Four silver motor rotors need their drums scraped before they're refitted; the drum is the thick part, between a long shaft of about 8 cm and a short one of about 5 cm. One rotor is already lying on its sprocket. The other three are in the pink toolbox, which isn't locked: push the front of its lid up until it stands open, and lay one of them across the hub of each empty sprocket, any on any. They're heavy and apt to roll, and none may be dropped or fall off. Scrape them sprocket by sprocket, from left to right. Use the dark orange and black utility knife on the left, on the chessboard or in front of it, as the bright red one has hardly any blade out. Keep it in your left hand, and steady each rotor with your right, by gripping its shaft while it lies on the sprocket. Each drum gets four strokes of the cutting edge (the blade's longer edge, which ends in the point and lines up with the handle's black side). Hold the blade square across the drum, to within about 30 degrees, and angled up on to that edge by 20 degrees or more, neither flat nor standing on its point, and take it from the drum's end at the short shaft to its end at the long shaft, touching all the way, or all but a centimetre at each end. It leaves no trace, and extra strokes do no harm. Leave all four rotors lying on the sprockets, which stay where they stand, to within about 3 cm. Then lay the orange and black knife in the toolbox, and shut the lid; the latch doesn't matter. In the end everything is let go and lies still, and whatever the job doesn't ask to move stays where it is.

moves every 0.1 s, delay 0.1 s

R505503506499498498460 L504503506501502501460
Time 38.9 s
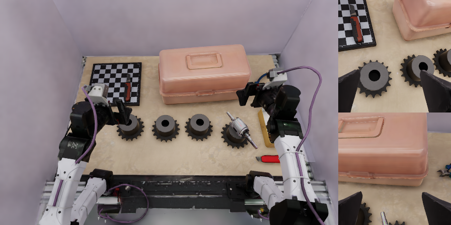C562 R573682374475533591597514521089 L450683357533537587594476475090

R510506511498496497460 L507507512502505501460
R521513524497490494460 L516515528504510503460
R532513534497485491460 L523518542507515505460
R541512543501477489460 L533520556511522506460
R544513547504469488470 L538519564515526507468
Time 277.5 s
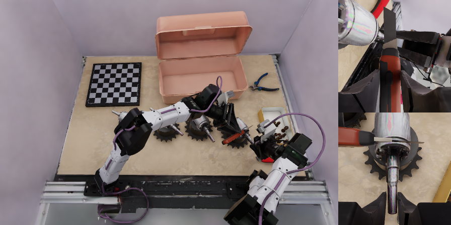C562 R582724331463564567586497551016 L566706337588541477538409485031

L504499483500503501490
L497488496501499501490
L491478503501496501490
L484475514501492503490
L478472523502489505490
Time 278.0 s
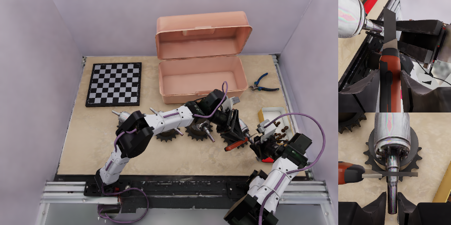C562 R582724331463564567586497551016 L567704330587541473538409484031

L478485536501487505490
L481501543500487505490
L488517541499490503490
L493526537498493502490
L499530525498496502490
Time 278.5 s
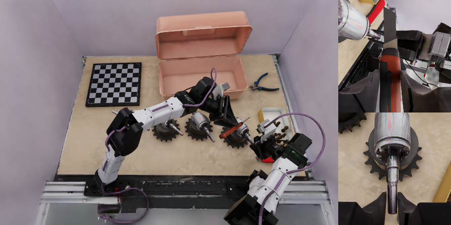C562 R582724331463564567586497551016 L561697344590540484538409486031

L503533516497498502490
L503528507497500502490
L503519502497500502490
L501513501
L501513501
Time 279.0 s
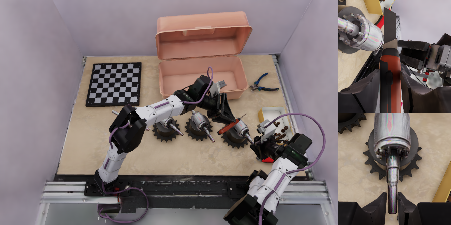C562 R582724331463564567586497551016 L561702349591540486539409488031

L501513501
L501513501498500502490
L500513501498500502490
L500511500
L500507500
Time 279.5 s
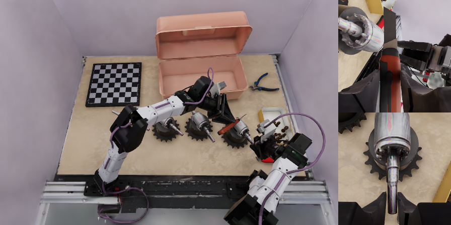C562 R582724331463564567586497551016 L561704349590541486539409488031

L499502500
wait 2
L499501501
L498502503499499501490
L498502502
L498502502
L499502500
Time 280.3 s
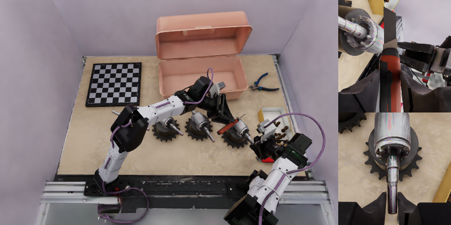C562 R582724331463564567586497551016 L561705350590541486540409489031

L500502499
L500502499
L500502499
L500502499
L500502499
L500502499
L500502499
L500502499
L500502499
L500502499
L500508500
L500513500498500502490
L500518500498500503490
L500520500497500503490
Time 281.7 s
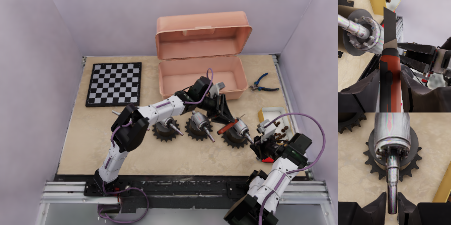C562 R582724331463564567586497551016 L561707350590542486541409490031

L503515494498501503490
L506514487498502503490
L509514478499504503490
L511515472499506503490
L515514461499508503490
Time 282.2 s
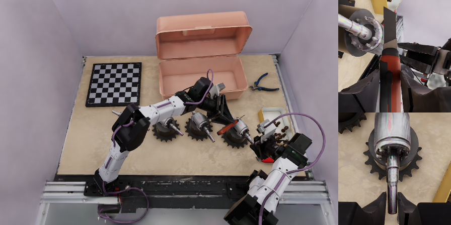C562 R582724331463564567586497551016 L562708349590541485540409491031

L517514454499509503490
L516513451499510504490
L514512452499509504490
L508499467500506502490
L502488480501503500490
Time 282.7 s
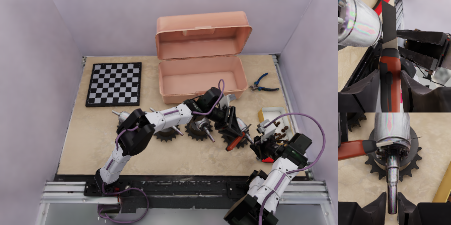C562 R582724331463564567586497551016 L568709334588541475539409486031

L495477495502500499490
L491465504504497498490
L483460517505493499490
L478456527505489500490
L478463539506488499490
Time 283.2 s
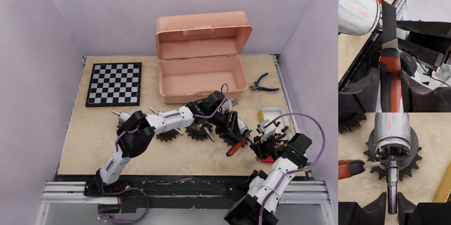C562 R582724331463564567586497551016 L566708331585545473543411487031

L481477545505488498490
L487494543503491497490
L493504538502494496490
L498508526502497496490
L502511517502499496490
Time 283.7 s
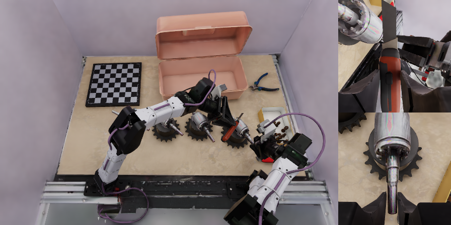C562 R582724331463564567586497551016 L561703346589544485543410491031

L503507508502501496490
L503498503502502496490
L502494502502502496490
L501493502502501496490
L501494502502501496490
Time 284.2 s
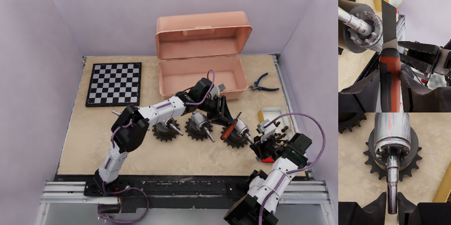C562 R582724331463564567586497551016 L561707349589544485543410492031

L501494503502501496490
L500495502502501497490
L499497502
L499499501
hold
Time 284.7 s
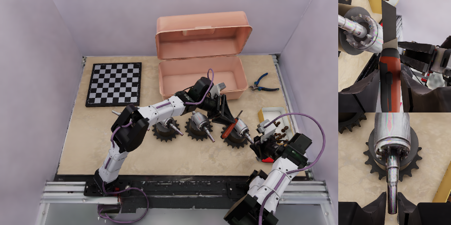C562 R582724331463564567586497551016 L561706349590541485540409490031

hold
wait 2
L501497494502503502490
L502492490503506503490
L504490485504509504490
L508487483505512504490
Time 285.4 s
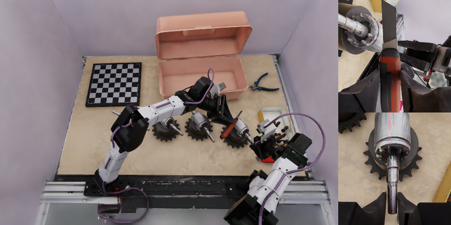C562 R582724331463564567586497551016 L561705349589542485541409487031

L503497489503511503490
L498509494500510503490
L493519497497507503490
L493519500496505502490
L495509502497503500490
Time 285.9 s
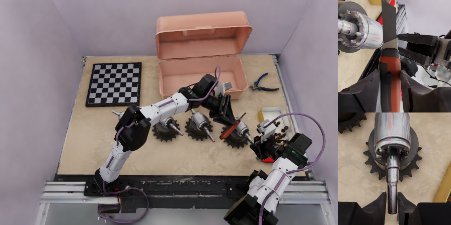C562 R582724331463564567586497551016 L562705347587544476539410480031

L496503501
L498502499
L500503497
L500503497
L500503497
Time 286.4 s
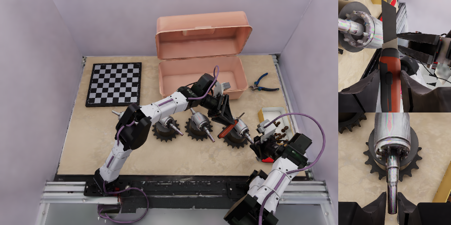C562 R582724331463564567586497551016 L561706348587543475538410480031

L500504498
L500504498
L500504498
L500502499
hold
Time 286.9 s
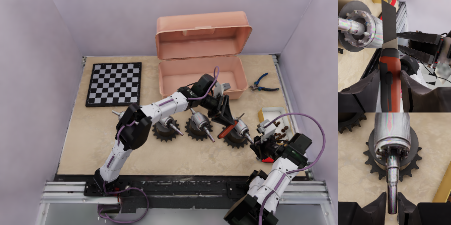C562 R582724331463564567586497551016 L561706348587543474538410481031

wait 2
L500506499499500502490
L501511499498500503490
L501515500498500503490
L500516500498500503490
L503509494499501502490
L505509488499502503490
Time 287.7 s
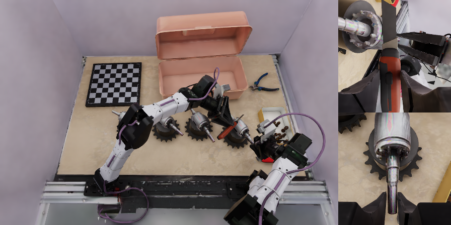C562 R582724331463564567586497551016 L561709348586543473539410482031

L509509479499504503490
L511509471499505503490
L515509459499508503490
L517509452499509503490
L515508453499509503490
L512507457499508503490
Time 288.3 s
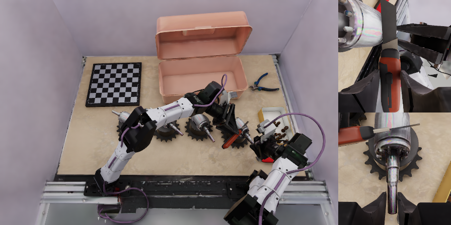C562 R582724331463564567586497551016 L565710337584543466537410478031

L506499472500505502490
L502490485501502500490
L497478503502498498490
L493469515503496496490
L489461525504493494490
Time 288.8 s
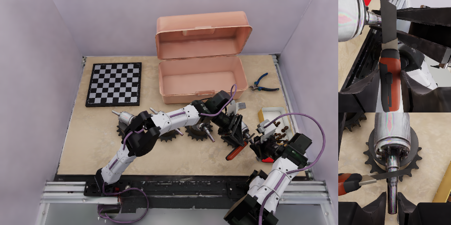C562 R582724331463564567586497551016 L568711326580544459537410476031

L486454532505492493490
L489454525505493493490
L492459515505495494490
L496468505504498495490
L498474501503499496490
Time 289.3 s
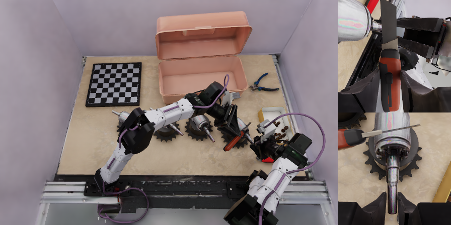C562 R582724331463564567586497551016 L565705335584542466535409476031

L498476500503499497490
L499476499503499497490
L499476500503499497490
L499479501503499497490
L500486502502499498490
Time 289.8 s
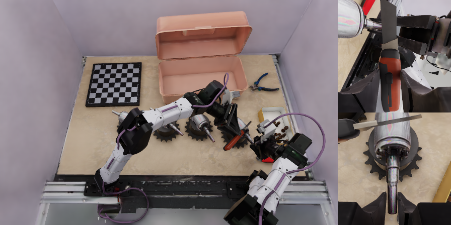C562 R582724331463564567586497551016 L564701334585541466534409476031

L501495502
L502501503
L502504502
L502504502
L502505502
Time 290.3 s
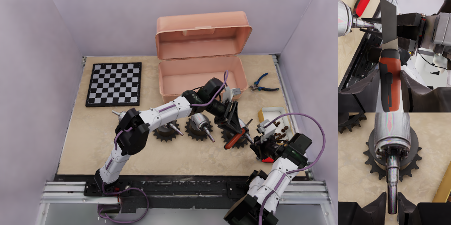C562 R582724331463564567586497551016 L564698334586540467532409474031

L501506502
L501506501
L501507500
L501507500
L501507500
R500500500500500500529 L499505509503498501490
R500500500500500500529 L498503517507496501490
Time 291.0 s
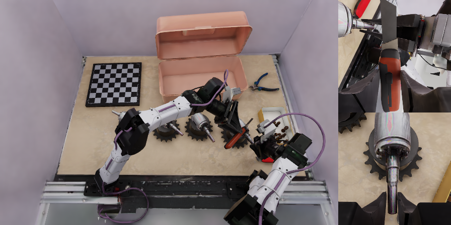C562 R582724331463564567586497551016 L564697335586540468532409474031

R503494496499503498527 L494499535516493500490
R506488491498506495500 L490494552524490500490
R512474481496512490500 L484491570531487500490
R517461471493518485500 L479489579536485502490
R516453466487521486500 L473490580538485504490
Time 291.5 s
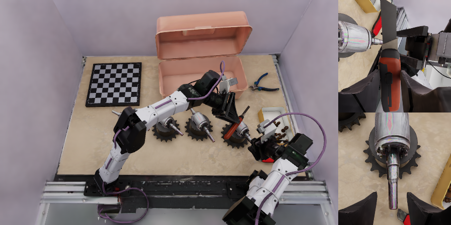C562 R583720330468566568587493548044 L562696349588545485535416458031

R508455462481522491500 L469489578539486506490
R506462473481523500500 L464486576538486509490
R509467485484525504500 L460481575538486510490
R521469511493528506500 L456476574538486511490
R530468532501531506500 L451475572537486512490
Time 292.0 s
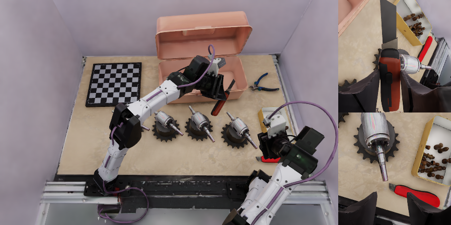C562 R586702324489575565593484534044 L554698374584551517549440437031

R536469552508533505500 L446472569536486514490
R540468567514535503500 L443466567536487515490
R534475571515534502500 L439463564535487517490
R528480570515534502500 L436462561534486518490
R518487559514530502500 L439473555529488517490
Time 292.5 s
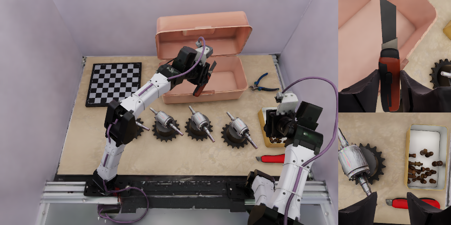C562 R593697343499576565600495506044 L534699401567555550568480430031

R513491549513527502500 L442484549524489517490
R511492535512523501500 L454505539515492514490
R510495525509519501500 L463526530507494513490
R511495515507515500500 L475541522499497511490
R511493510506512499500 L483554518494499509490
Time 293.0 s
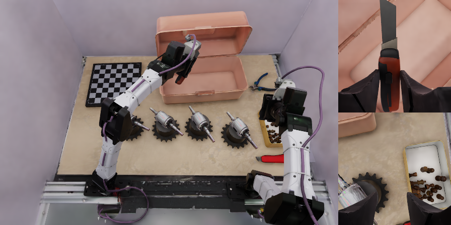C562 R593699358508573568599500488044 L517700416551555566576507435031

R511492506506509499500 L487565514490499510490
R510492504505508498500 L489565510488499509490
R509493503505507498500 L490553505488498509490
R509493503504506498500 L491543503488498508490
R507494502504505498500 L492536501489498507490
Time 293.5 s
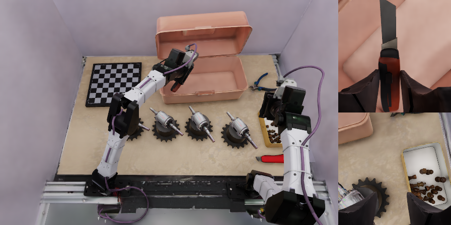C562 R594699359512571569598501482044 L513724420542570558576507435031

R505493501503503499500 L490536499489498508490
R503495500502502499500 L488534496489498507490
R502496500 L489530495491498507490
R500498500 L489525496492498505490
L491519497494498505490
